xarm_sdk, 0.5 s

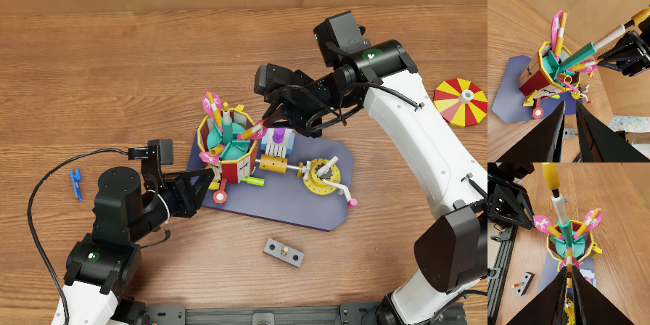R 340 -15 222, -2 69 -72, 99 -8 -10, 8. L 252 101 191, 61 -66 -44, -21 -67 71, 17. Camera 30 36 886, 33 -1 -94, -2 -100 0
right.set_servo_cartesian([339.9, -14.5, 221.9, -172.4, -43.1, 80.4])
right.set_gripper_position(74)
left.set_servo_cartesian([251.5, 101.3, 190.8, 121.5, -33.1, 24.2])
left.set_gripper_position(153)

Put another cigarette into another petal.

right.set_servo_cartesian([342.1, -15.0, 225.2, -173.4, -43.5, 80.9])
right.set_gripper_position(0)
left.set_servo_cartesian([251.5, 101.2, 190.9, 121.5, -33.0, 24.3])
left.set_gripper_position(151)
